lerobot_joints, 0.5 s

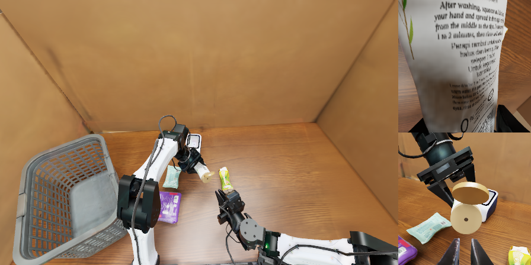R joints 66 64 12 45 41 5, 226 -17 206, 90 43 -6, 43 -90 2, 11. L joints -16 113 98 -67 32 -49, 366 47 166, -3 -55 -84, 51 -73 46, 43. Camera -40 59 851, 67 -2 -74, -5 -100 -2
{"right_j1.pos": 65.8, "right_j2.pos": 64.0, "right_j3.pos": 11.5, "right_j4.pos": 45.0, "right_j5.pos": 40.8, "right_j6.pos": 4.6, "right_grip.pos": 11, "left_j1.pos": -15.7, "left_j2.pos": 113.2, "left_j3.pos": 98.2, "left_j4.pos": -66.7, "left_j5.pos": 32.4, "left_j6.pos": -49.3, "left_grip.pos": 42}

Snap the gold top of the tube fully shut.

{"right_j1.pos": 65.8, "right_j2.pos": 64.2, "right_j3.pos": 11.2, "right_j4.pos": 45.5, "right_j5.pos": 41.1, "right_j6.pos": 4.5, "right_grip.pos": 10, "left_j1.pos": -15.5, "left_j2.pos": 112.8, "left_j3.pos": 98.7, "left_j4.pos": -66.9, "left_j5.pos": 33.1, "left_j6.pos": -48.6, "left_grip.pos": 37}
